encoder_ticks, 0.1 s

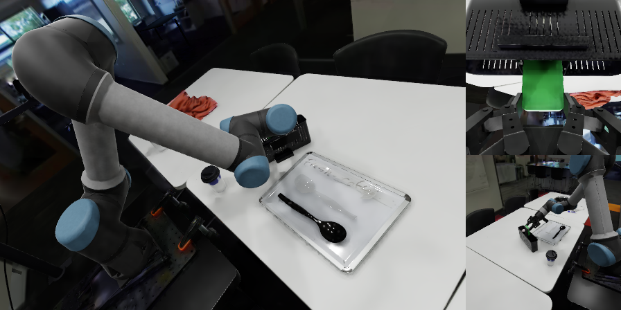R joints -218 -54 110 -135 -36 76, 632 -70 168, 41 71 -57, -87 50 -1, 50. Camera 196 -630 677, 31 72 -62, 66 -63 -40
-433,1428,3299,517,1640,2917,50

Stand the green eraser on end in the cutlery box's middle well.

-433,1445,3301,499,1640,2917,11
